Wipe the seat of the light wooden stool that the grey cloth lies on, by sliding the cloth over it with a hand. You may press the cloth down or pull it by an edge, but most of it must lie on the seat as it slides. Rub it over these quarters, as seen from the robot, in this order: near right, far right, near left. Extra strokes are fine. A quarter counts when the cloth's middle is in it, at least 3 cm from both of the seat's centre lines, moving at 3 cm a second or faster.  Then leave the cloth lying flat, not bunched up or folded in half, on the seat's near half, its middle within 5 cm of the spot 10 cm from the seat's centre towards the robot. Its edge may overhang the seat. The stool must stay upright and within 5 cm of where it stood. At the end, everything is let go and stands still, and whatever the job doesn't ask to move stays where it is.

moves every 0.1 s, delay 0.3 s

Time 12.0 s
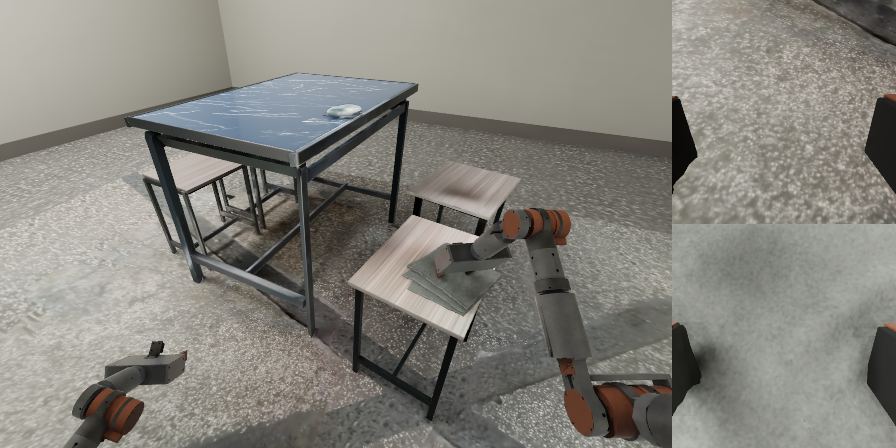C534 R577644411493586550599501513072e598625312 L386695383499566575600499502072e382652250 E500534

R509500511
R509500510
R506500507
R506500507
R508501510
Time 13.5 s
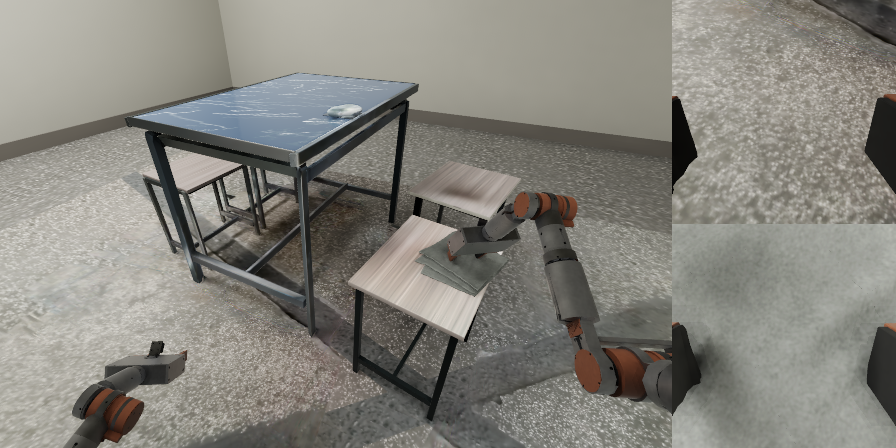C534 R591644427493586550599501513072e603614321 L386695383499566575600499502072e382652250 E500534

R503500513
R503500513
R502500509
R495499503
R489500501
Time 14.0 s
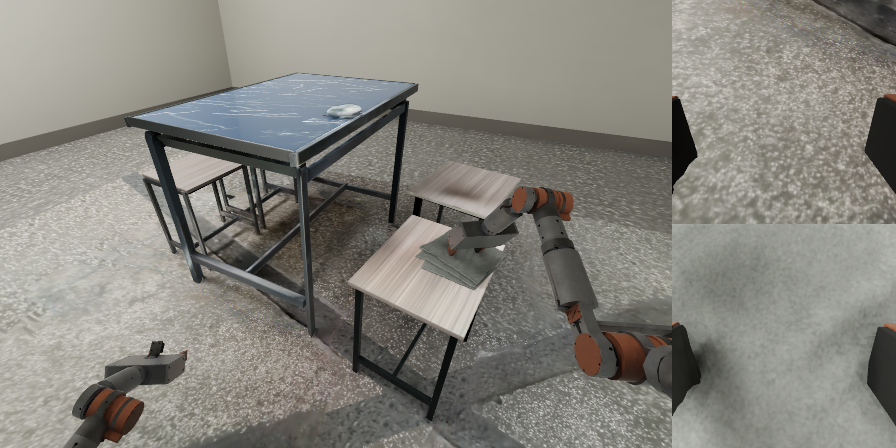C534 R592644434493586550599501513072e603609324 L386695383499566575600499502072e382652250 E500534

R486501501
R485501501
R485501501
R490501501
R490501498
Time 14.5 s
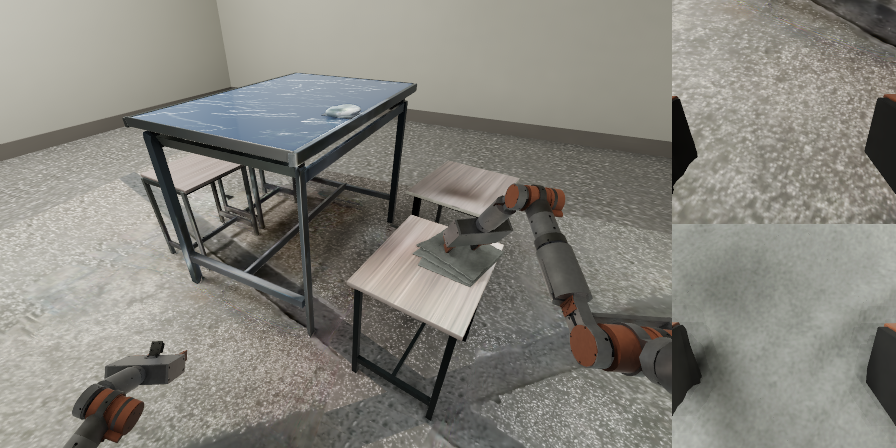C534 R589644436494586551599500512072e601606326 L386695383499566575600499502072e382652250 E500534

R488501496
R486502496
R486501497
R486501496
R486502496
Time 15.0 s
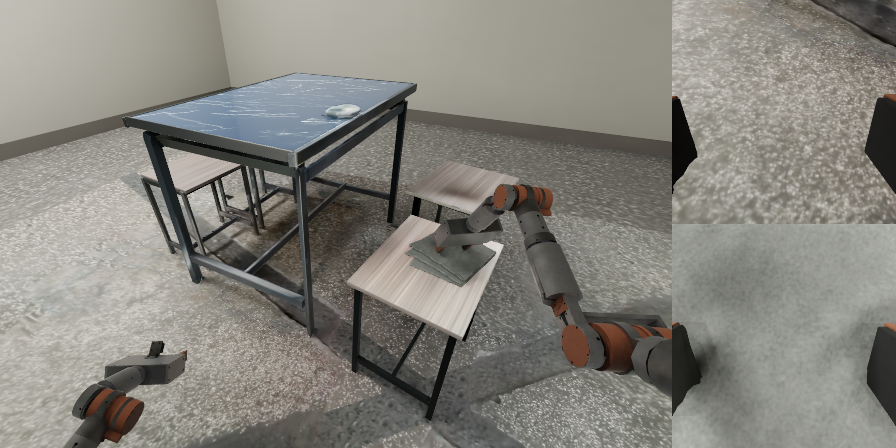C534 R583644436494586551599500512072e597606326 L386695383499566575600499502072e382652250 E500534

R486502496
R486501495
R490501497
R490502497
R488502496
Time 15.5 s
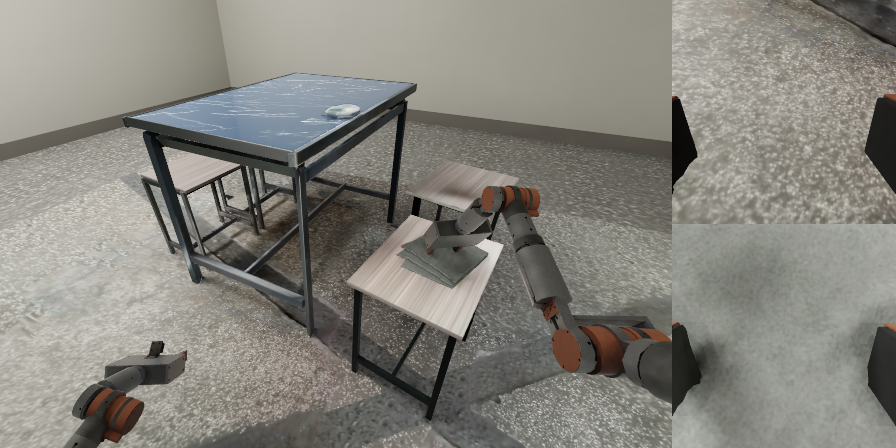C534 R575644434494586551599500512072e593607325 L386695383499566575600499502072e382652250 E500534

R486501496
R486502496
R486502496
R486501495
R486501495
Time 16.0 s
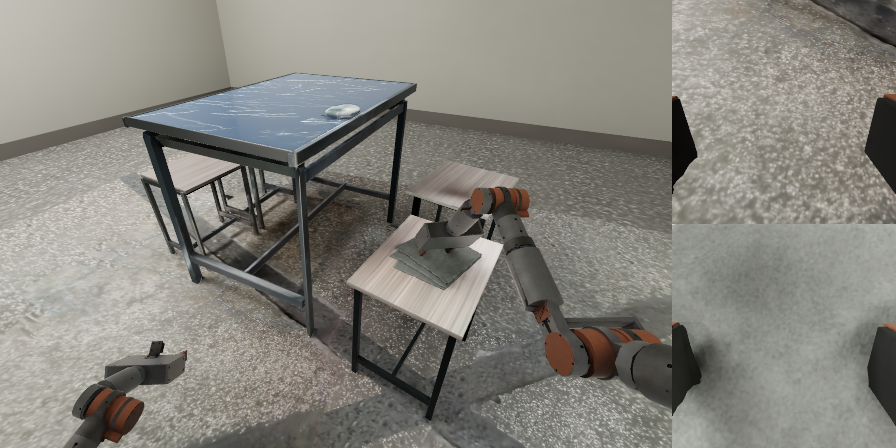C534 R570644433494586551599500512072e590607324 L386695383499566575600499502072e382652250 E500534

R486502495
R490502497
R490502497
R488501496
R486501495
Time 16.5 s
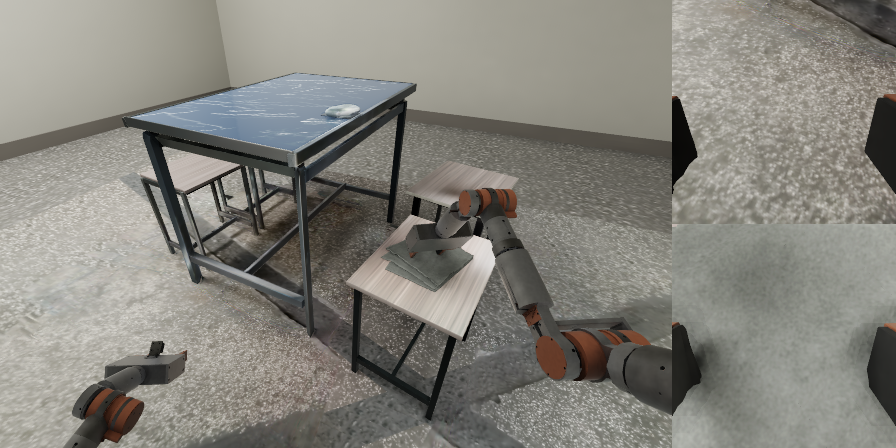C534 R563644431494586551599500512072e586607323 L386695383499566575600499502072e382652250 E500534

R486501495
R486501495
R486502495
R486502496
R486501496
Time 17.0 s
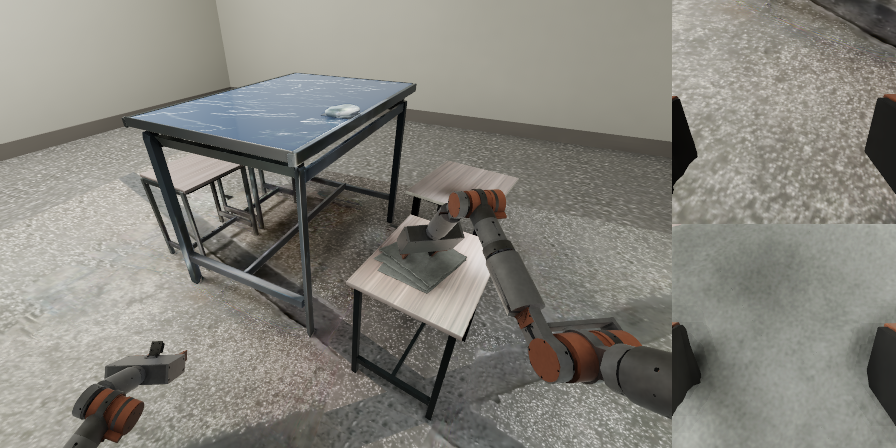C534 R557644429494586551599500512072e583607322 L386695383499566575600499502072e382652250 E500534

R490501496
R490501496
R487502496
R486502495
R486501495
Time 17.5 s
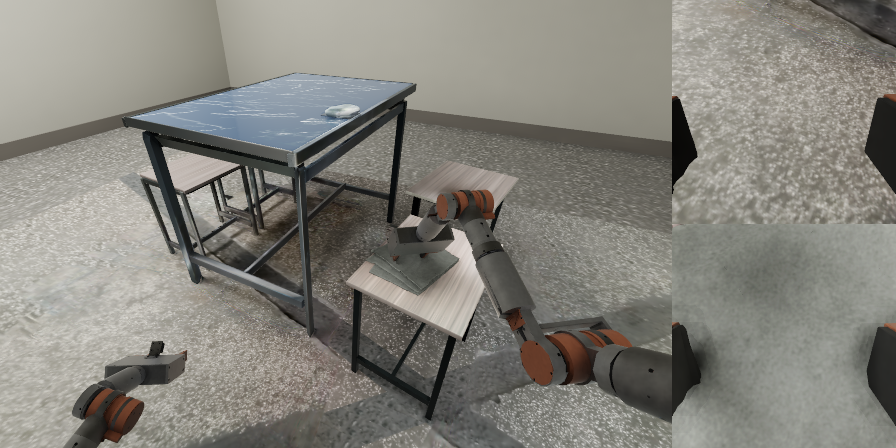C534 R550644428494586551599500512072e579607321 L386695383499566575600499502072e382652250 E500534

R486501495
R486501495
R486502495
R486502495
R490501497
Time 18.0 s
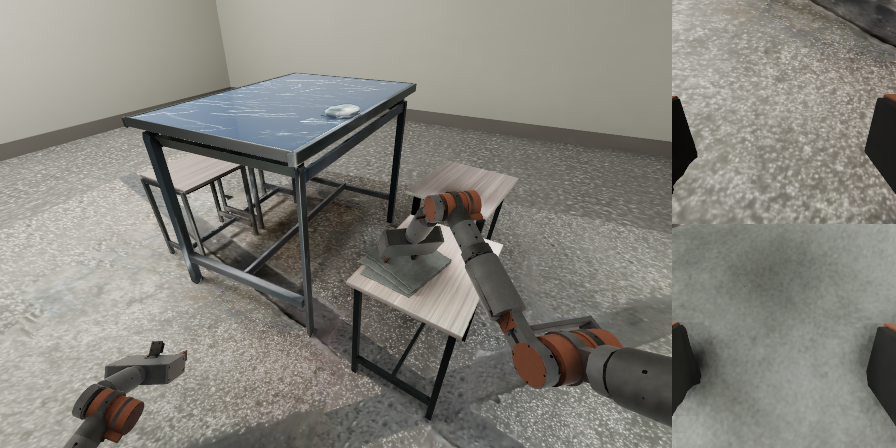C534 R543644426494586551599500512072e575606320 L386695383499566575600499502072e382652250 E500534

R491501495
R489501493
R487501492e499500499
R488501492e500500500
R489502492
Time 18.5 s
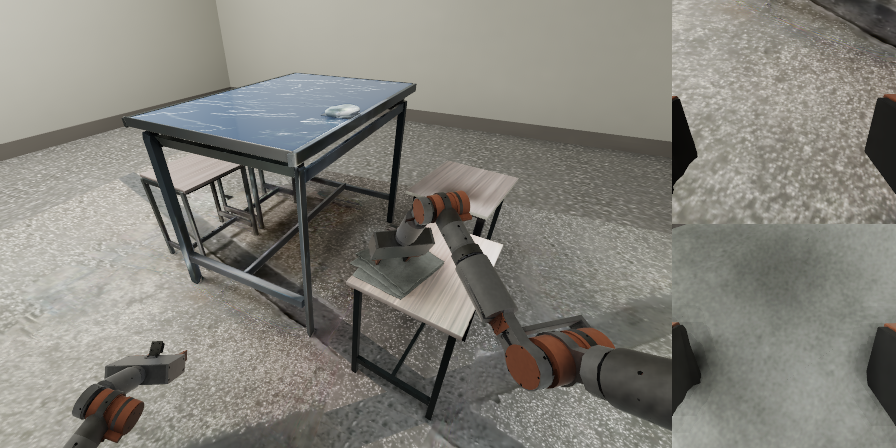C534 R536644423494585552599500512072e572606319 L386695383499566575600499502072e382652250 E500534

R490502493
R498501491
R504502488
R506503488
R507503488e512511497
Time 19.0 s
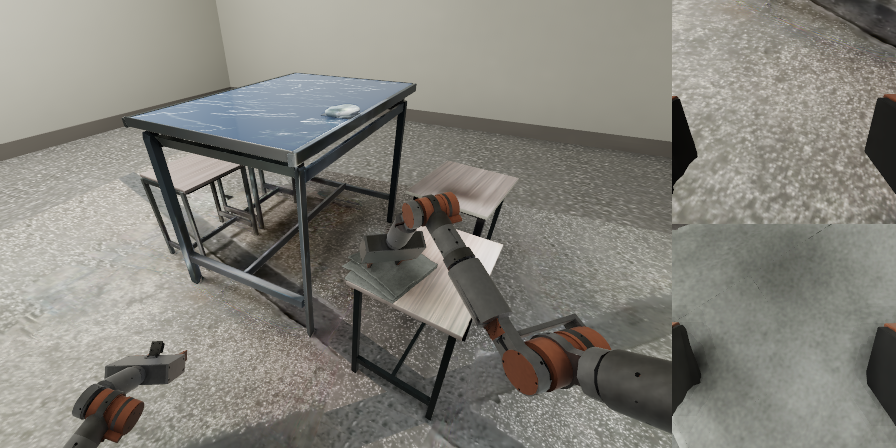C534 R531644419493586551599500513072e572607317 L386695383499566575600499502072e382652250 E500534

R506503491e512507500
R509503494
R511503493
R512502493
R513503493
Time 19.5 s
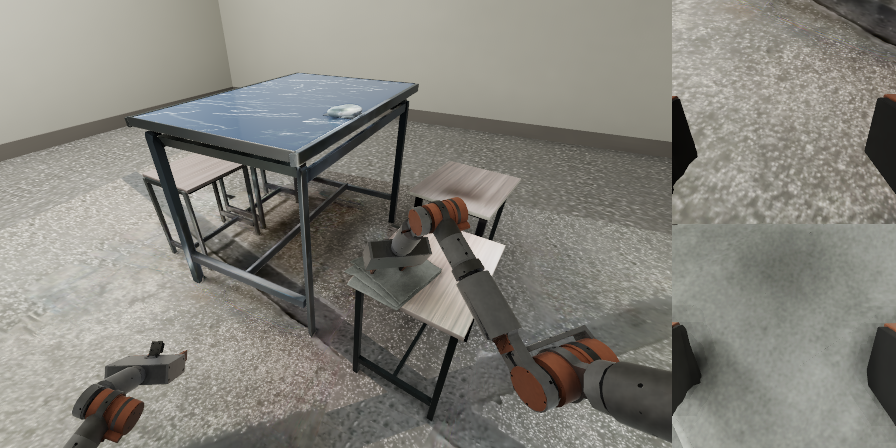C534 R533644414493585551599501513072e575613315 L386695383499566575600499502072e382652250 E500534

R513503493
R513503492
R513503492
R513503492
R509503495
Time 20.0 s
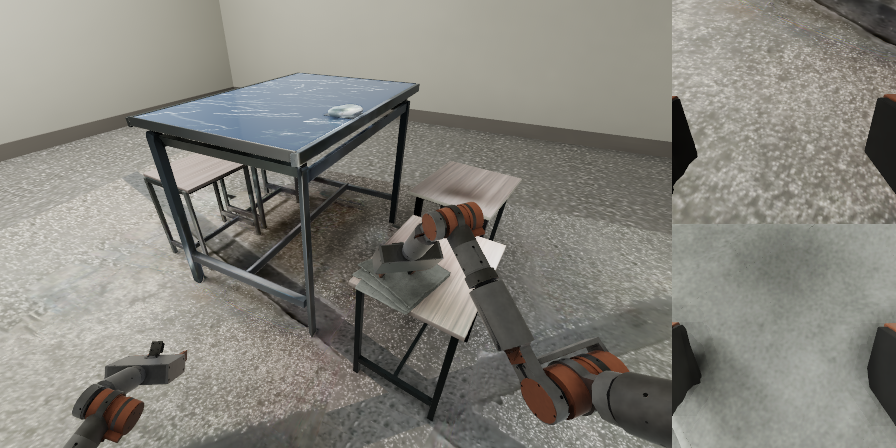C534 R539644410492585552599501513072e580617313 L386695383499566575600499502072e382652250 E500534

R509503495
R512502493
R513502492
R513503492
R513503493
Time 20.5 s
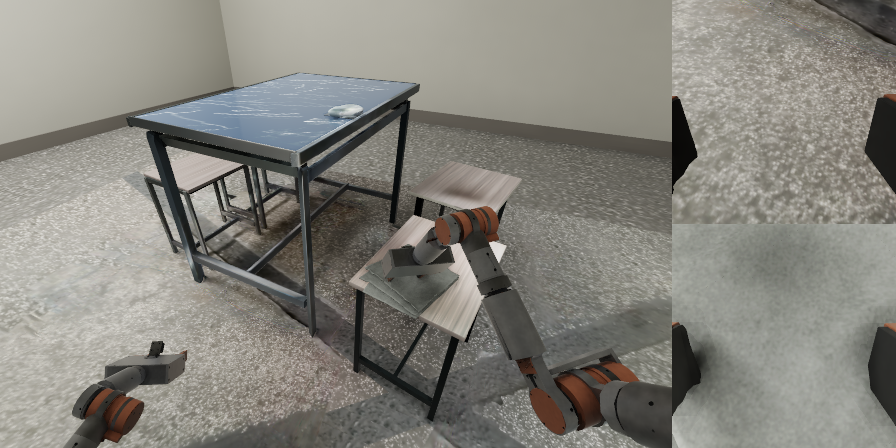C534 R544645407492585552599501513072e584621311 L386695383499566575600499502072e382652250 E500534

R513503493
R513502492
R513502492
R509503494
R505489497
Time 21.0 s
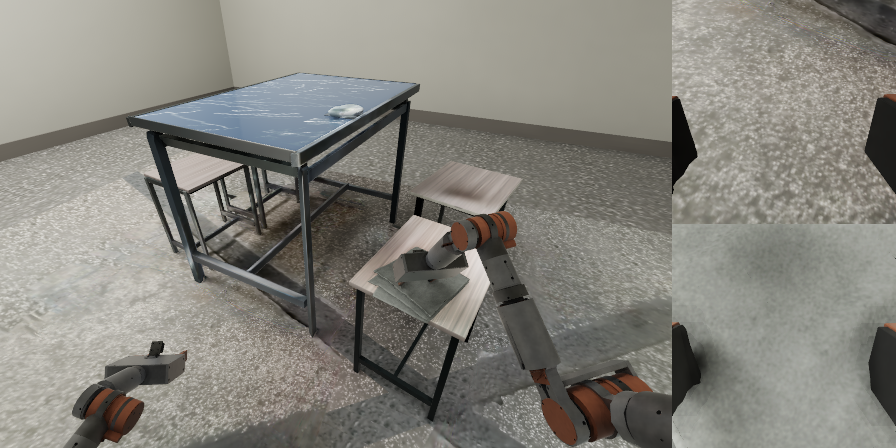C534 R552645403492585552599501513072e588624309 L386695383499566575600499502072e382652250 E500534

R501474499
R503458493
R505450485
R507453481
R508456478
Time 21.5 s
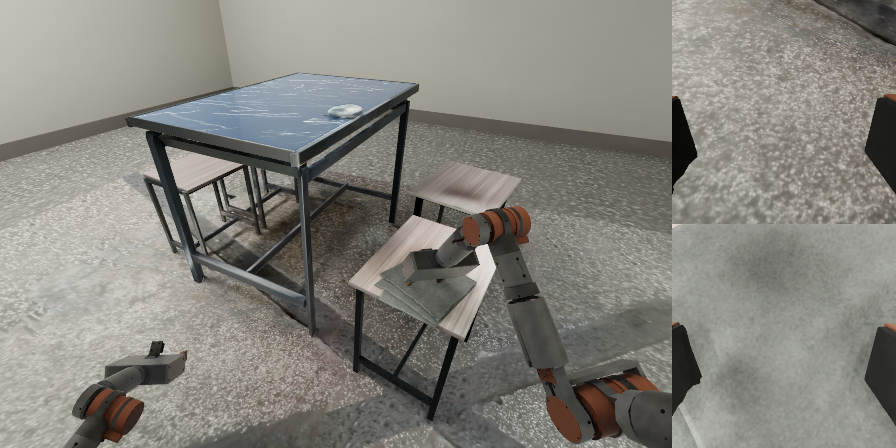C534 R555636398494587549599500513072e590623311 L386695383499566575600499502072e382652250 E500534

R505475488
R501494500
hold
R500501500
R500500500
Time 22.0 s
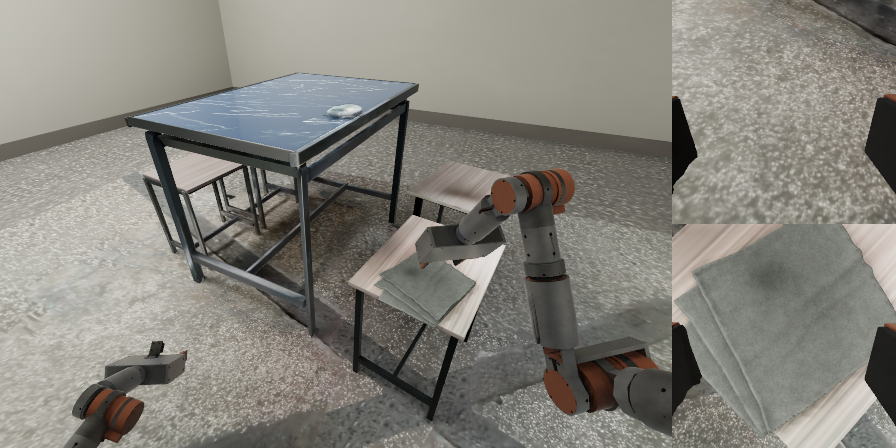C534 R558619391493586550599500512072e590617316 L386695383499566575600499502072e382652250 E500534

hold
hold
hold
hold
hold
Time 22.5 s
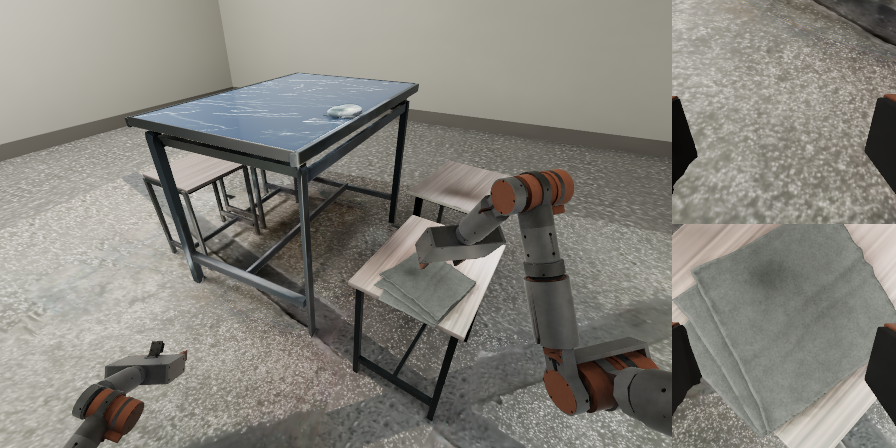C534 R558619391494586550599500512072e590617316 L386695383499566575600499502072e382652250 E500534

hold
hold
hold
hold
hold
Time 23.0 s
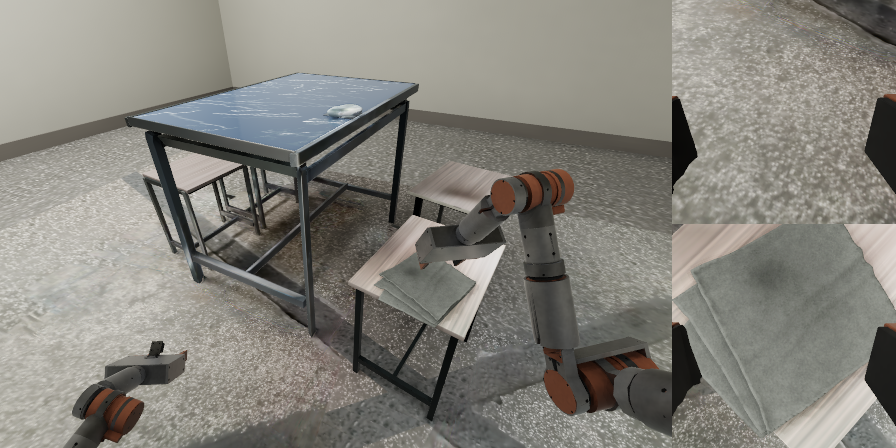C534 R558619391494586550599500512072e590617316 L386695383499566575600499502072e382652250 E500534

hold
hold
hold
hold
hold
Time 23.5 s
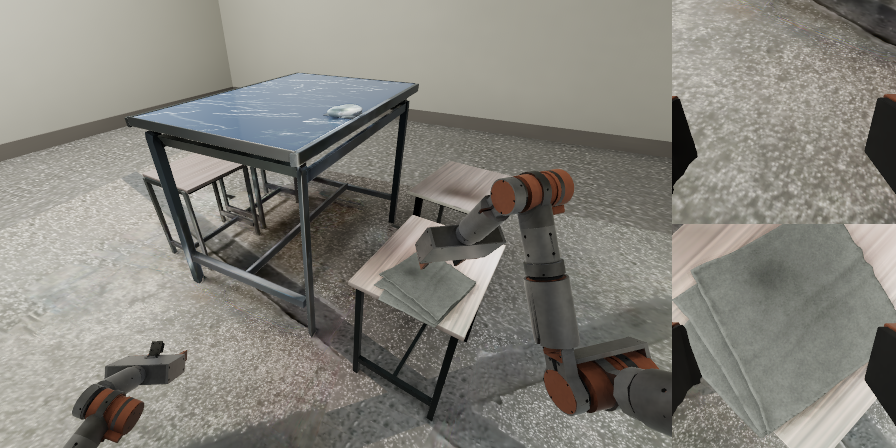C534 R558619391494586550599500512072e590617316 L386695383499566575600499502072e382652250 E500534

done
